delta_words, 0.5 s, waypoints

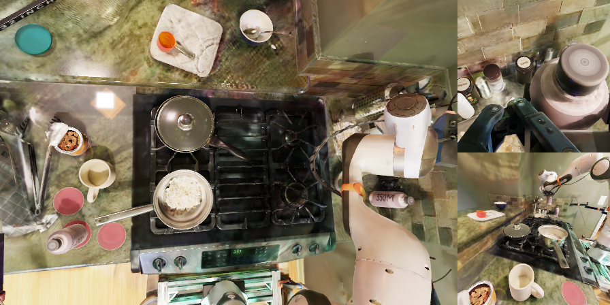R 726 615 77, 75 61 -27, -31 -3 -95, 65. Camera 929, 22 96 14, 97 -23 0

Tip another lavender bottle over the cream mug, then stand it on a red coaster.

R left 54 up 1 away 38 tipaway 1 ccw 3 tipleft 1 close 40
